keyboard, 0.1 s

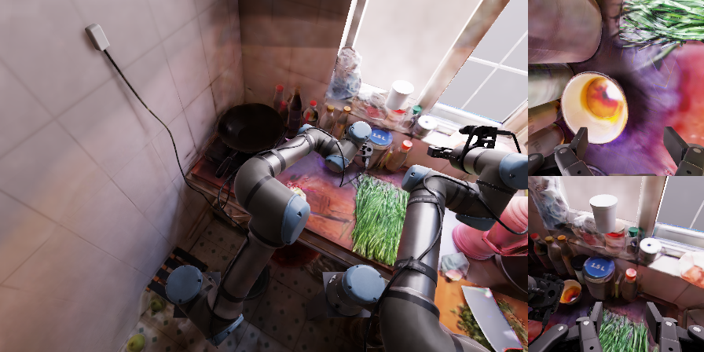R 591 668 538, 9 66 75, 99 -1 -11, 53. L 366 974 715, 7 96 26, -23 27 -93, 88. Camera 1809, 1 84 54, 100 -1 0

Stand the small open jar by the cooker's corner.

R> x1 L> a1
